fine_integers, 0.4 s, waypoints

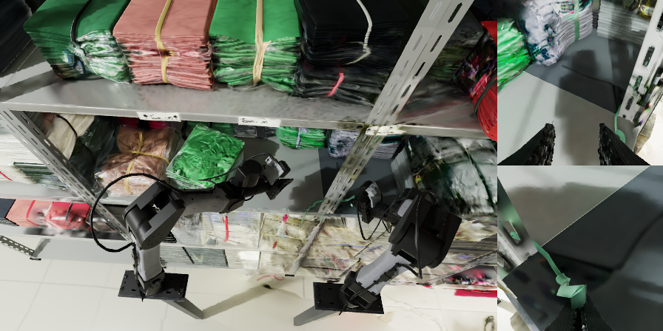R 322 -360 52, 57 62 -54, 71 -70 -6, 2. L 339 -107 166, 48 -82 -31, -86 -51 0, 32. Camera -147 1 954, 55 3 -83, 6 -100 1
32185,-35962,5178,-22682,-9007,-12013,235,33926,-10704,16641,18726,-10667,13579,3191

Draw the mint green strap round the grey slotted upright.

26870,-36388,4581,-23824,-8738,-12178,0,31342,-6758,18262,19503,-9923,13991,3286
